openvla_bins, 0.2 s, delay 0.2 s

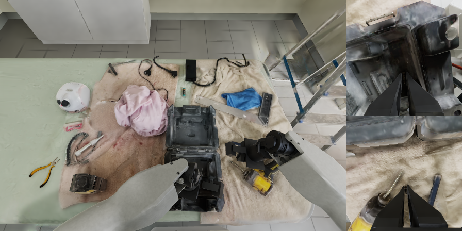R 260 170 664, -23 43 87, 12 -88 46, 7. L 68 253 610, 20 52 83, -28 84 -46, 10. Camera 678, 1 -46 -89

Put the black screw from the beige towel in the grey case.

128 128 128 128 128 128 3 128 126 126 129 128 128 62
